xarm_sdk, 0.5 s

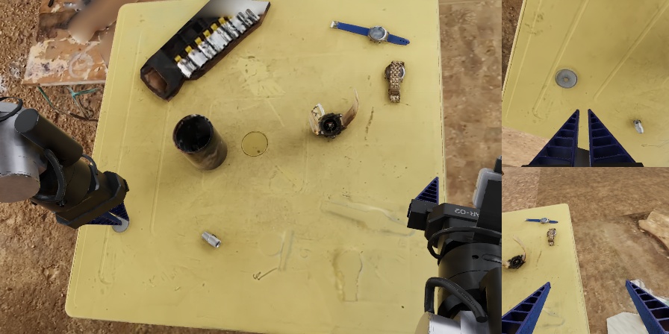R 440 -203 166, 80 16 -57, 18 -98 -2, 103. L 213 320 64, -4 -9 -100, 78 -62 3, 14. Camera 209 -135 857, 20 32 -93, 40 -89 -22
right.set_servo_cartesian([439.8, -203.0, 166.1, -178.1, -55.0, 8.7])
right.set_gripper_position(850)
left.set_servo_cartesian([212.7, 320.0, 64.4, 178.5, 5.4, 51.2])
left.set_gripper_position(116)

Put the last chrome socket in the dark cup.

left.set_servo_cartesian([244.1, 197.6, 35.0, 179.3, 19.0, 76.8])
left.set_gripper_position(106)
